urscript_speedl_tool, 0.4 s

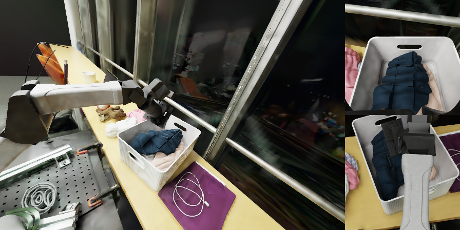R 4 342 489, 41 62 67, 84 1 -53, 61. Camera 566, 11 49 87, 98 -21 0

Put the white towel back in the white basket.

speedl(in_tool([-0.009, -0.097, -0.009, -0.01, -0.13, 0.01]), a=5)
rq_move(45)
